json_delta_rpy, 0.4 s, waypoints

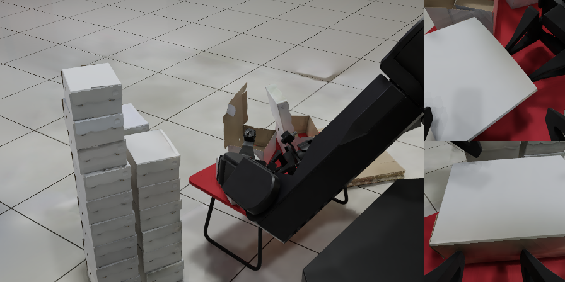R 453 7 43, 53 76 -38, 82 -57 -1, 49. L 454 96 91, 32 -71 -62, -91 -41 0, 100. Camera -272 1057 871, 58 -65 -49, -75 -66 -1

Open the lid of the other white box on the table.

{"right": {"position": {"x": 0.0, "y": -0.3, "z": -0.1}, "grip": 0.50}, "left": {"position": {"x": -2.3, "y": 0.0, "z": -2.3}, "rotation": {"roll": -0.2, "pitch": 0.3, "yaw": 0.0}}}
